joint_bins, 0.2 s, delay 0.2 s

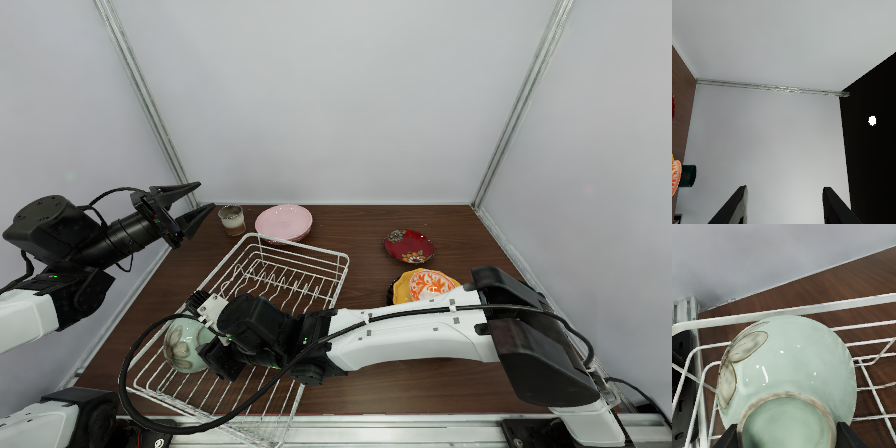R joints 80 132 100 4 8 11, 134 235 123, 30 84 -46, 92 -38 -9, 53. L joints -6 56 30 39 41 -107, 301 258 329, 66 -73 17, 0 22 97, 44. Camera -87 6 582, 77 0 -63, 0 -100 0

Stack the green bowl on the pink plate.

128 125 129 127 129 128 36 128 128 128 128 128 128 120
